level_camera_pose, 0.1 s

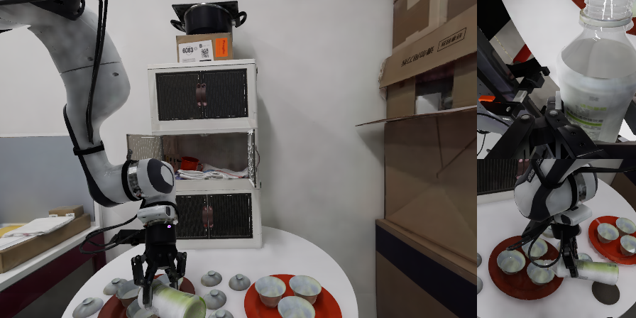R -186 339 441, 15 81 -57, 65 35 67, 56. Camera 459, 0 6 100, 100 4 0
R454585360515581443565535567056

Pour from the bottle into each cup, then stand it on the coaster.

R454583360507587451562535571016
